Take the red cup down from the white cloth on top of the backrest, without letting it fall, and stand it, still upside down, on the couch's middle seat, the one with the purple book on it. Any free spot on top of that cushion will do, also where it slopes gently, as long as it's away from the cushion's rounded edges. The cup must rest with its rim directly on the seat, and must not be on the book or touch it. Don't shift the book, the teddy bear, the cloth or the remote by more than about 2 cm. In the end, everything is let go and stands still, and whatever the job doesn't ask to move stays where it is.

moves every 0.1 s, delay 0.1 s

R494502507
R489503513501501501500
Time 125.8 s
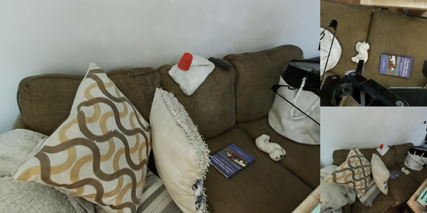C535 R642554405528596496424520438088e677481302

R476507528503502503500
R465509540504503505500
R451512555506505507500
R442514565507507509500
R436517571508508511500
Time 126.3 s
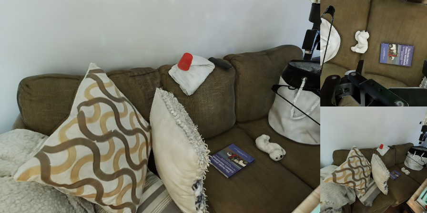C535 R634557416523597502422520441088e673479309

R433518574509509512500
R433519575510510513500
R433518576511510514500
R433518575512511515500
R433519575512511516500
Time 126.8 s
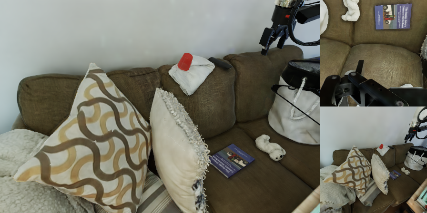C535 R611565442508599515414515451088e663476329

R434520575512511516500
R434521575512511516500
R434522575512511516500
R433523575512511516500
R434524576512510515500
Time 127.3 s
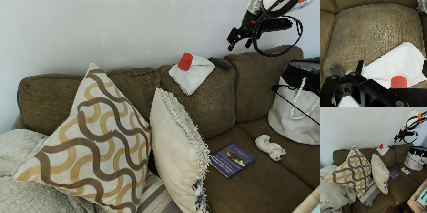C535 R588572468491594532407504464088e652480348

R434525577512509514500
R436527578511509512500
R437528578511508511500
R443527573509507509500
R449525568508506508500
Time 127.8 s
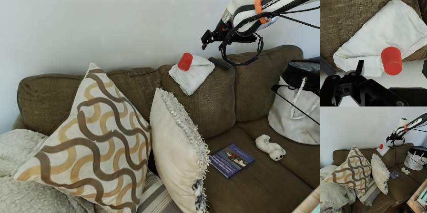C535 R565581492479586546404491474088e640491368

R461519555506504505500
R470513544505503503500
R482506530504502502500
R490500520503502501500
R495497513
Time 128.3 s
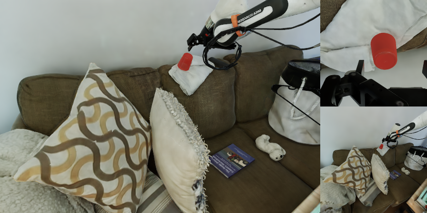C535 R552589507476582551404486477088e631504380

R498497509
R499498506
R500499505
R500501504
R500501502
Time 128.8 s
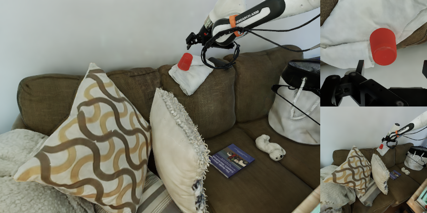C535 R551588508476582553404486477088e630506381

hold
hold
hold
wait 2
R499505506498500500500
R497511513497500500500
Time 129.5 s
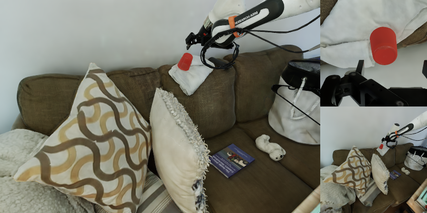C535 R551588509476582553403486478088e629508383

R493523523493499500500
R489533531490499501500
R485539535491498502500
R483541537493498503500
R483536532496498503500
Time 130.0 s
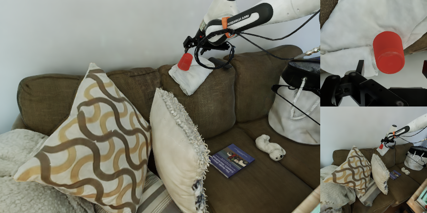C535 R550598517480586546403488480088e627519389

R484530527498498504500
R485522522499497504500
R488517518499497504500
R491509513498498503500
R494504508498498503500
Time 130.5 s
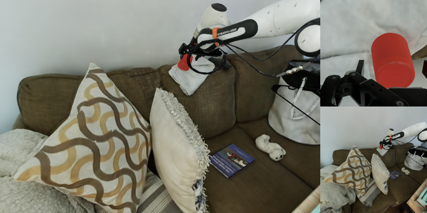C535 R546608524479586546403487480088e624535395

R495500505498498503500
R496499502498497503500
R497499500498497503460
R497500499498497503460
R499501500498498502460
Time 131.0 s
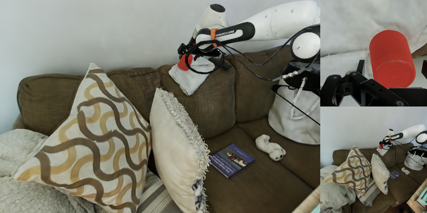C535 R545608525478586545403486480077e623539396

R500501500498499501460
R500501500499499501460
R499501500500500501460
R499501499500500500460
R499500499500500500460
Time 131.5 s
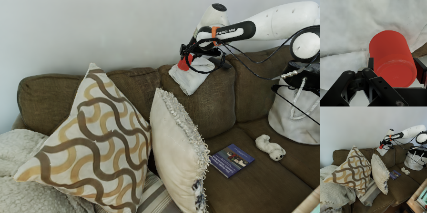C535 R545608525476587544404484479061e624539397

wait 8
R501495498
R502489496
R505479493
R507469490
R510465487
R512464485
R512474486
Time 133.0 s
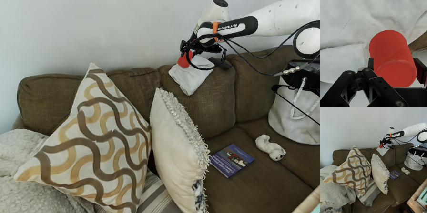C535 R545600524475586544404484478061e624535396

R512485488
R511493491
R510498493
R510498495
R509496496
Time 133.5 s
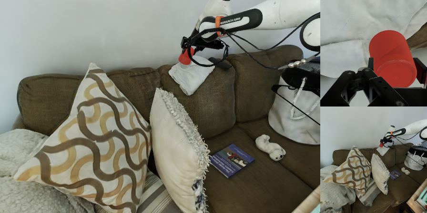C535 R545598522476587544404484478061e625529394

R508496496
R506499496
R504503496
R501505497
R500505499
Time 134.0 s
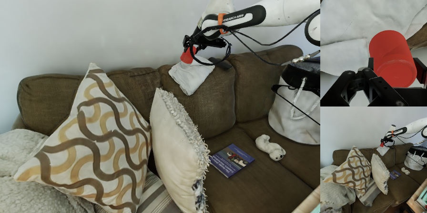C535 R548596521476587544404484478061e627526393

R499503501
R499501502
R499499502
R499499502
R499499502
R499499502
R499499502
R499499502
R499499502
R499500502
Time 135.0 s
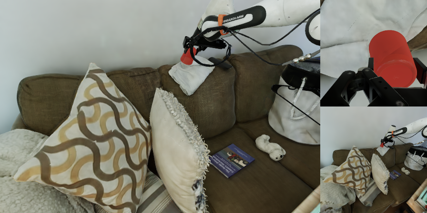C535 R548597521476587543404484479061e627526393

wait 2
R499502501
R499502501
R504500495
R509498489
R521497475
R533495461499500499490
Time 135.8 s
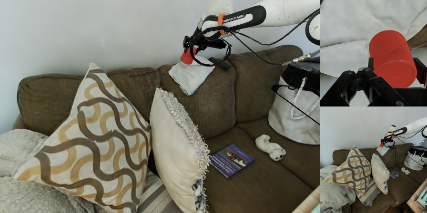C535 R548596521475586544404484478061e628522392

R548498442497501498490
R560501426495501496490
R567508414493501496490
R571515407492501495490
R572522405491501495490
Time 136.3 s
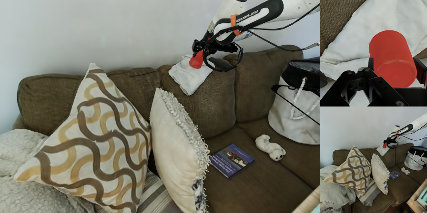C535 R563599505478589541403485481061e635506384

R570526406492501495490
R567528408492501495490
R565530411492500495490
R563532415492500495490
R562533418492500495490
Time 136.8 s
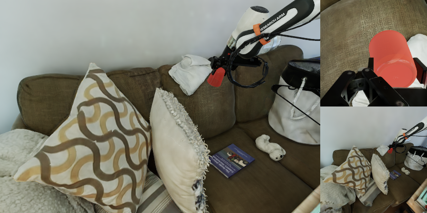C535 R585612478486594531402490485061e643492372

R560535422493500496490
R558536424493500496490
R556539427493499496490
R555540429493499496490
R553542432493499496490
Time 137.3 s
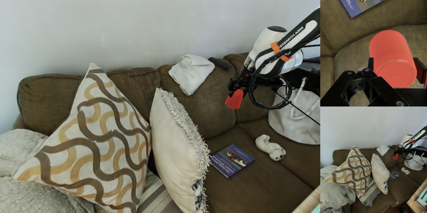C535 R605630454492598520401494488061e647488368

R552544434494499496490
R549547437495499496490
R547552440495498496490
R543558444495498497490
R540563447495498497490
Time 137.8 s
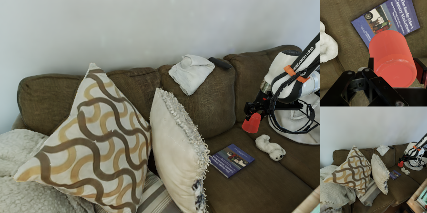C535 R624649432498599511400499492061e647491372

R536568451497497498490
R534572454498497498490
R530577460499496499490
R526580464500496499490
R519577473500496500490
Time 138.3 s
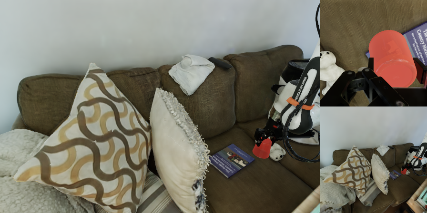C535 R636672418500600507400500493061e642505386

R514573482500496500490
R507559491501496500490
R504546497501497500490
R502533501502497501490
R500525502502497501490
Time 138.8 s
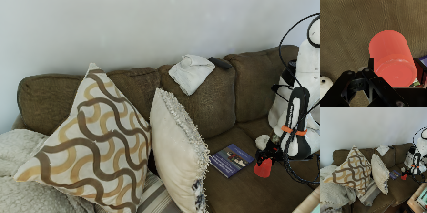C535 R641696411501600506400501491061e637530400

R500519502
R500517501
R500511500
R499506499
R499501499
